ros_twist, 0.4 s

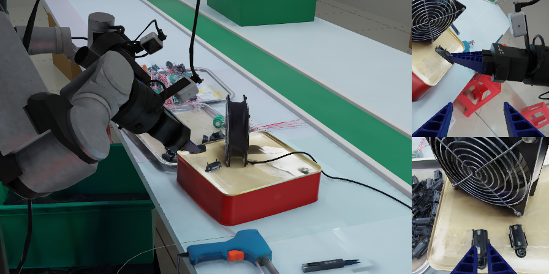R 410 -23 97, 75 28 -60, 22 -96 -16, 11. L 347 137 176, 20 -97 -16, -62 -25 75, 52. Camera 61 -1053 603, 31 86 -41, 94 -34 0

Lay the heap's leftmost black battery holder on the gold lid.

right_twist: {linear: {x: 0.028, y: 0.004, z: -0.035}, angular: {x: -0.31, y: -0.21, z: 0.17}}
right_gripper: {position: 0.000}
left_twist: {linear: {x: 0.000, y: 0.000, z: 0.000}, angular: {x: 0.00, y: 0.00, z: 0.00}}
left_gripper: {position: 0.053}
